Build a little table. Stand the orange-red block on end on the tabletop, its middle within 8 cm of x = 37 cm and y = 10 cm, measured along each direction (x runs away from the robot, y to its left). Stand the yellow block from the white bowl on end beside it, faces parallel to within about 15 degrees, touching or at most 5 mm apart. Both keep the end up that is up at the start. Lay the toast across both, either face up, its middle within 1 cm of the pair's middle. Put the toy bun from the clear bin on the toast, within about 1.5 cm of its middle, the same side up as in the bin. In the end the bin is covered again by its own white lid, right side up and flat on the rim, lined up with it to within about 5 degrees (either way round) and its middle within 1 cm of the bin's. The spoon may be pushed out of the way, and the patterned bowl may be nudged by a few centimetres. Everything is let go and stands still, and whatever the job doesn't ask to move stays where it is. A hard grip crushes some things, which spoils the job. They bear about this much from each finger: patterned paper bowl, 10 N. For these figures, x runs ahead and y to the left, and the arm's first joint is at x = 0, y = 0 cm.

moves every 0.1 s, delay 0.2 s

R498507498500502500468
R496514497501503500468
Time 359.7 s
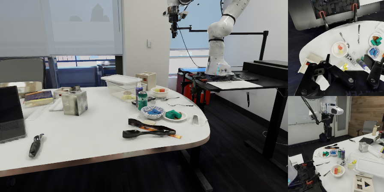C518 R561507620508599487496487401088e673415624

R491534492502508501472
R485552488503512502483
R481571482504515502493
R479583479504518501500
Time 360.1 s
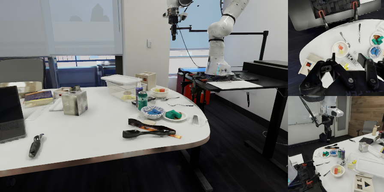C518 R559516619505599488489489401056e668413623

R477589477504519501500
R476591477504520500500
R475591478504520500500
R474591478504521499500
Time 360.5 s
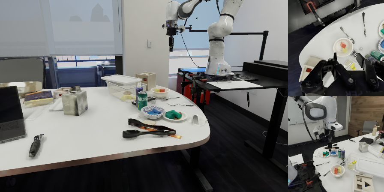C518 R554537614501600492474493404056e653410620

R473592478504521499500
R473594477504521499500
R471589478504520499500
R470586479503519499500
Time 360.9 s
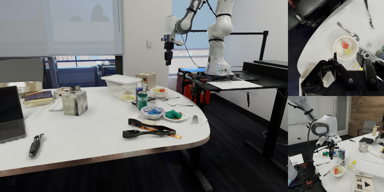C518 R549562608500600496455497411056e625411616

R474568484503514499500
R477552489502511500500
R482531494502507500500
R486515498501505501500
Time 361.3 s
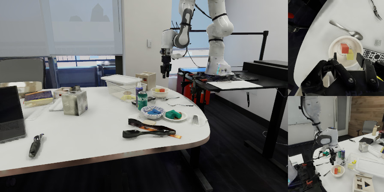C518 R544583603501600499442500418056e601420610

R489504500501503501500
R491500500
R493498500
R494499499
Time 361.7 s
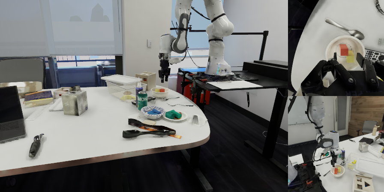C518 R542587602501600500440501420056e595424608

R496499499
R497500499
hold
hold
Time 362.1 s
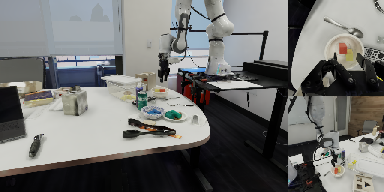C518 R541587602500600500439501421056e595424607

hold
hold
R498509501500499500500
R496518501500497500500
R495529502499495500500
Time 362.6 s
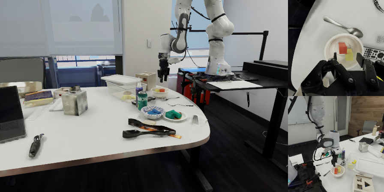C518 R541587602501600501439501421056e593425607

R494539503499494500500
R495540502499494500500
R496538502499496500500
R496533500499497501500
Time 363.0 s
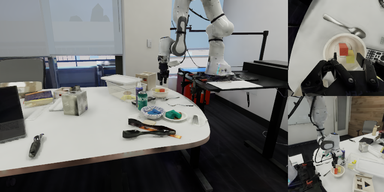C518 R540595603501600501441501419056e588430606

R496529498498497501500
R498524497498497501500
R500520498498498501500
R500513498
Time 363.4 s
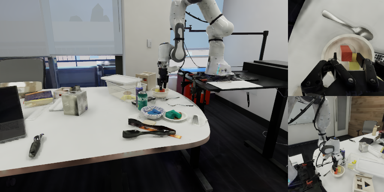C518 R540604603501600502442502419056e581437605

R500507498
R499502498
R498499497
R498498497
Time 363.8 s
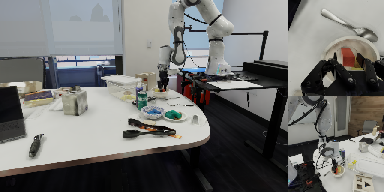C518 R541608604501600502442502419056e578441605

R498498497
R499498499
hold
hold
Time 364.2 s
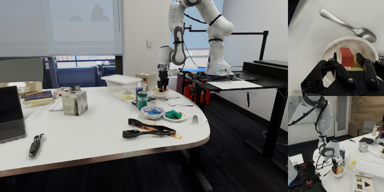C518 R540608603500600501443500418056e578441606

hold
R501499499
R501499499
hold
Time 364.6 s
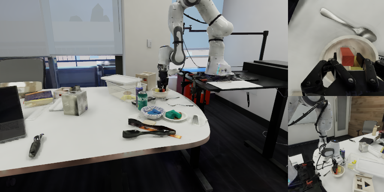C518 R540608603500600500443500418056e578441607

hold
hold
R501499500500500500460
R501499500500500500460
R501499500500500500460
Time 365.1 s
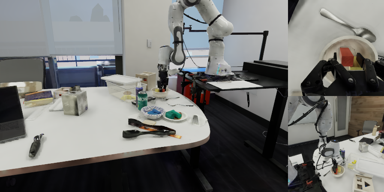C518 R540608603500600500443500418052e578441607

R501499500500500500460
R501499500500500500469
R501499500500500500471
R501499500500500500471
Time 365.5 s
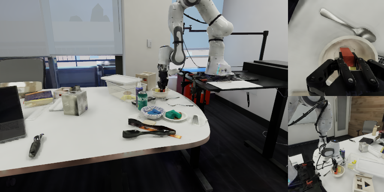C518 R540608603500600500443500418029e578441607

R501499500500500500471
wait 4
R502493500
R504486500
R505475500
R505465500
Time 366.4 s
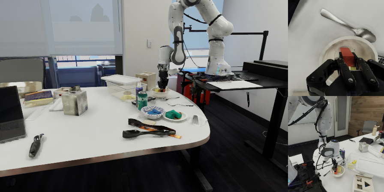C518 R540607603500600500443500418029e579439607

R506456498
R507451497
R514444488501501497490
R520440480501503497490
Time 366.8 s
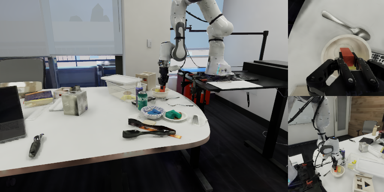C518 R540596602498600499444498417027e588431607

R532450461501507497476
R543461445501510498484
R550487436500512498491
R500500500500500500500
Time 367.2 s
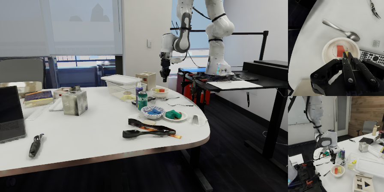C518 R545583594498600500441499419003e599422605

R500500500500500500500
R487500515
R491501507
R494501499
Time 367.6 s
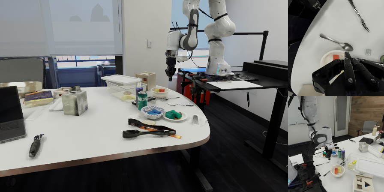C518 R551581588498600500439499421000e605419602

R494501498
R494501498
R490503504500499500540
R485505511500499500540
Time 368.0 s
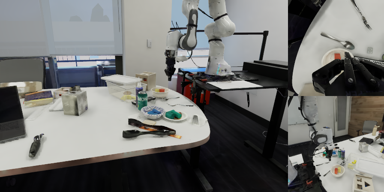C518 R551581589498600500439499421000e604419603

R475511527500497499540
R466517542501497498540
R467520542501497497532
R472521536501497496523
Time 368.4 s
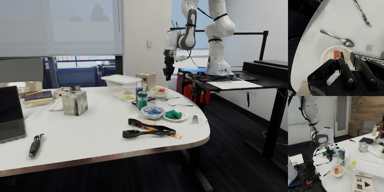C518 R546581593497600499441498419033e602420604

R483518520501497496513
R491514507500498496500
R496510499500498497500
R499508497500499497500
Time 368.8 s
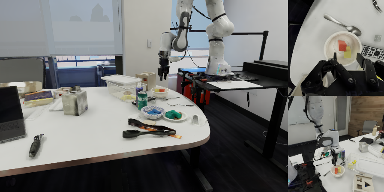C518 R539584603497600500442499418057e597422608

R499506499500499497500
R499506500500499497500
R499506501
R499505501
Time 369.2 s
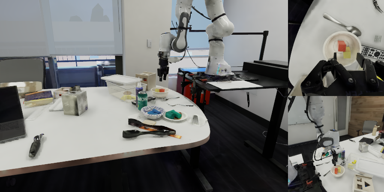C518 R539585602498600500443499418057e596423608

R500503501
hold
hold
hold
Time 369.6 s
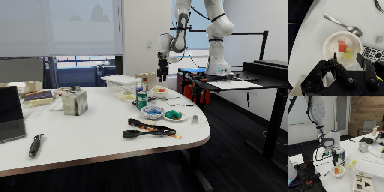C518 R539587602500600500443500418057e594424608

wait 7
R499507501500502500500
R497516501
R497530501500504500500
R497543501500506500500
R495546500500506501500
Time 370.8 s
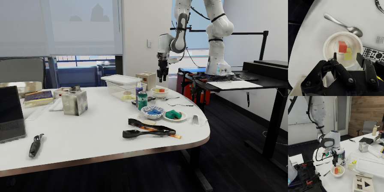C518 R539589603501600500443501418057e591427608

R494545499500505502500
R493541498500504502500
R493537498500504502500
R495532499500504503500
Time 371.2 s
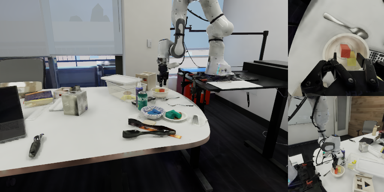C518 R540598603502600500442502419057e585433607

R496528499500504503500
R497520499500504503500
R496514499500504502500
R495509499499504503500
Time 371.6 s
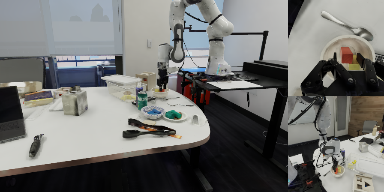C518 R540605603502600501442502419057e580438606

R495506499499503503500
R495505500500503503500
R496506500500503502500
R497505500500503502500
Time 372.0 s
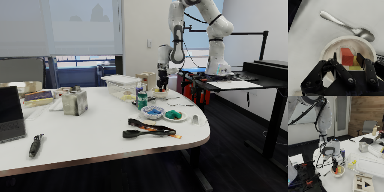C518 R540606603502600500441501420057e579440607

R498505499
R499503499
hold
hold
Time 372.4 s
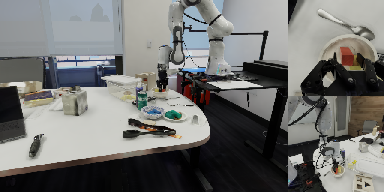C518 R539608603500600500439500421057e578441606

hold
hold
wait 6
R501499500500499500460
R501499500500499500460
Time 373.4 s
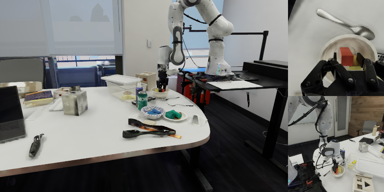C518 R539608603500600500439500421057e578441606

R501499500500499500460
R501499500500499500460
R501499500500499500469
R501499501500500500471
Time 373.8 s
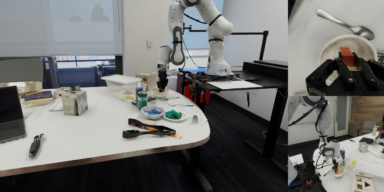C518 R539608603500600500439500421029e578441606

R501499501500500500471
R501499501500500500471
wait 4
R503492501
R505486501
R505475501
R504466500
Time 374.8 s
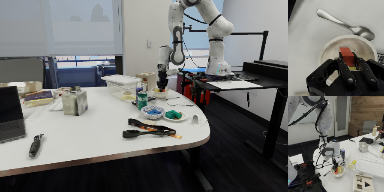C518 R539607603500600500439500421029e579440606

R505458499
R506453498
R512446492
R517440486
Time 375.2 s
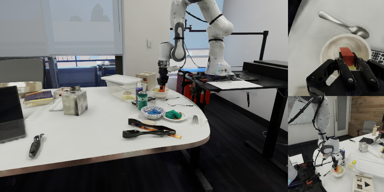C518 R539598602498600499439498421029e585433607

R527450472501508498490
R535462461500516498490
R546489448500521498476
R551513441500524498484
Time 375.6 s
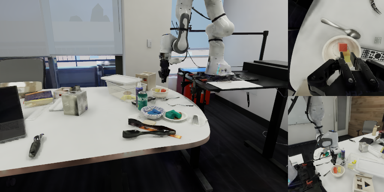C518 R543584596498600500435499424016e597423603

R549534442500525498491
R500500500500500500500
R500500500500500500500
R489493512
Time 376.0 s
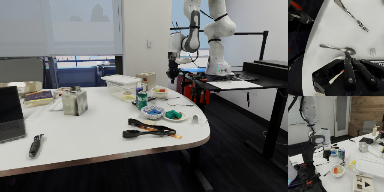C518 R558586580500600499424500435000e603421597

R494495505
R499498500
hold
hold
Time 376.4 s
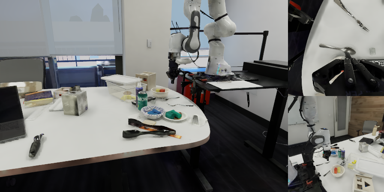C518 R555585582499600499423498436000e603421597

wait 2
R496499505500498499540
R492500510500496499540
R480501524500492499540
R470502537500489498540
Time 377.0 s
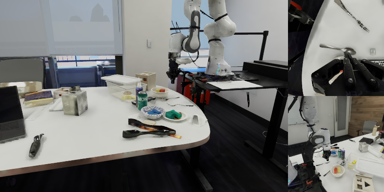C518 R555585583499600499424499435014e603421598

R462503547501487498533
R458505551501485498523
R465507541501487499513
R473509530501490499500
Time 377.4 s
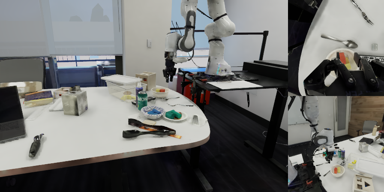C518 R547583595500600500432500427053e601421603

R483511515501494499500
R490511505501496498500
R493510500501497498500
R494509499
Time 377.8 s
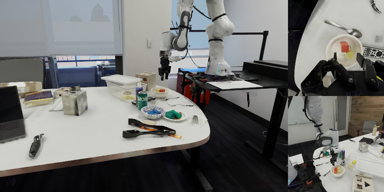C518 R542584602500600500438500422056e598422607

R494508500
R495508500
R496508500
R497506500
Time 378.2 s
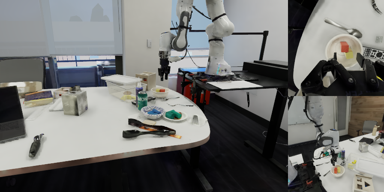C518 R541584602501600500439501421056e597423607

R498504500
hold
hold
R500498500
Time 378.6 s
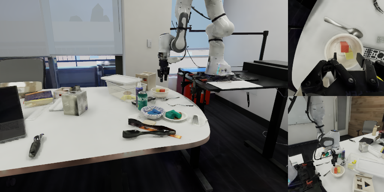C518 R541586602502600501439502421056e595424607

R501498500
R501498500
R501498500
R501498500
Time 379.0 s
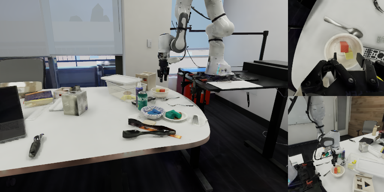C518 R540586602502600501439502421056e595424606

R501498500
R501498500
R501498500
R499504499499500501495
R497511499499500501495
R496525497499499502500
R495540496499498502500
R494545496
R494545497
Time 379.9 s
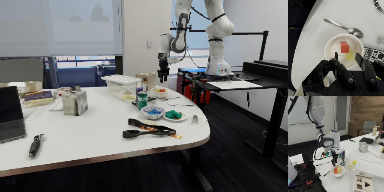C518 R541589602501600501440502420051e593426606

R493540498
R492535498
R492532498498501502500
R493530497498501502500
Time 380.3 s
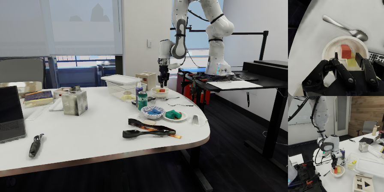C518 R541599602502600502441502419051e585433605

R495527497498501502500
R497525498498501502500
R497519497498501502500
R497514498498501502500
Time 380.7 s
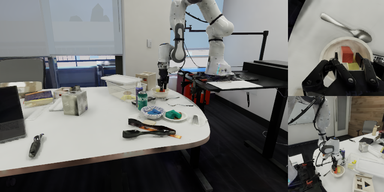C518 R541605602502600501441502419051e581438604

R496510497498501503500
R495507497498501503500
R496507497498501502500
R497507497
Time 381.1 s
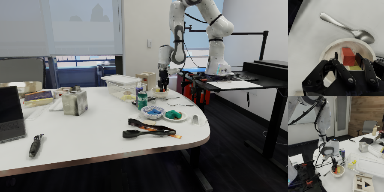C518 R541606602502600501441502419051e579440605

R497506499
R498505500
R498503500
hold
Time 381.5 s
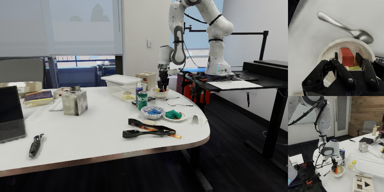C518 R540608601500600500441500420051e578441605

hold
hold
hold
hold
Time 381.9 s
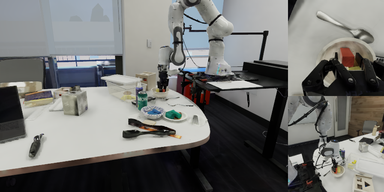C518 R540608601500600499440500420051e577442606

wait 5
R501499500500500500460
R501499500500500500460
R501499500500500500460
R501499500500500500464
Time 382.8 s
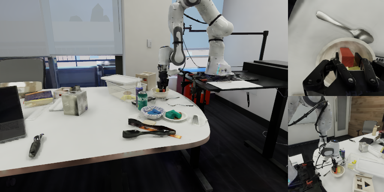C518 R540608601500600499440500420036e577442606

R501499500500500500471
R501499500500500500471
R501499500500500500471
hold
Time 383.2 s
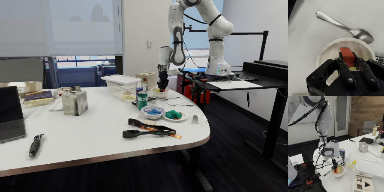C518 R540608601500600499440500420029e578441606

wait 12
R501496500
R502492500
R502489500
R503487500
R503489500
R503493500
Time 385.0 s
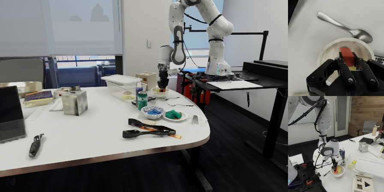C518 R540606601499600499440499420029e579439606

R503496500
R502499500
hold
hold
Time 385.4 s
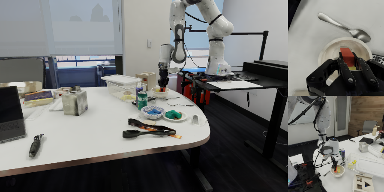C518 R540604601499600499441499420029e580438606

hold
hold
hold
hold
hold
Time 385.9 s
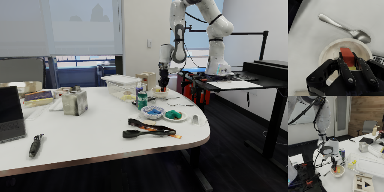C518 R541604601500600499441499420029e580438606

hold
hold
hold
hold
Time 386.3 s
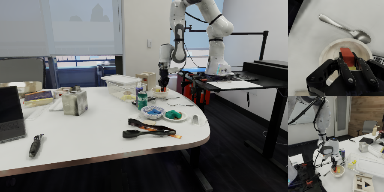C518 R541604601500600499440499420029e581437606

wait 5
R502494500
R503486500
R503473499
R504461499
R508447496
R513438493
